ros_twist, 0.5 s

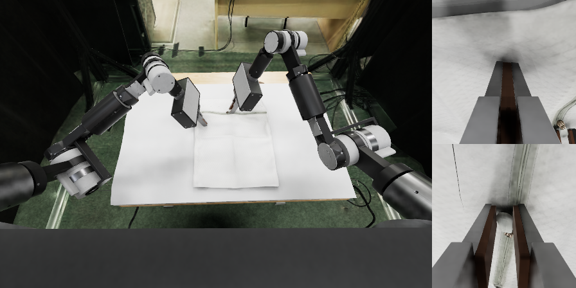R 645 -72 28, -1 30 -95, -99 -14 -4, 10. L 586 37 19, -1 -43 -90, 100 -6 2, 0. Base. Head 0 60. Camera 136 0 650, 50 -1 -87, 0 -100 1

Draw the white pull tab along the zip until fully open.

right_twist: {linear: {x: 0.001, y: -0.058, z: -0.001}, angular: {x: 0.00, y: 0.00, z: 0.00}}
right_gripper: {position: 0.000}
left_twist: {linear: {x: 0.000, y: 0.000, z: 0.000}, angular: {x: 0.00, y: 0.00, z: 0.00}}
left_gripper: {position: 0.000}
cmd_vel: {linear: {x: 0.000, y: 0.000}, angular: {z: 0.000}}
head: {pan: 0.00, tilt: 0.00}
